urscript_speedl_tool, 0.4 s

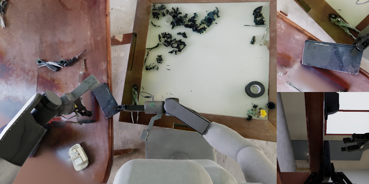R -289 851 128, -100 -1 4, 1 -100 0, 12. L -405 780 133, -3 99 16, 62 14 -77, 70. Camera 977, -20 95 22, 98 21 0

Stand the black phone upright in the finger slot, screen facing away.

speedl(in_tool([0.000, 0.053, -0.031, 0.00, 0.00, 0.01]), a=5) # right
rq_move(255) # right
speedl(in_tool([0.000, 0.000, 0.000, 0.00, 0.00, 0.00]), a=5) # left
rq_move(0) # left
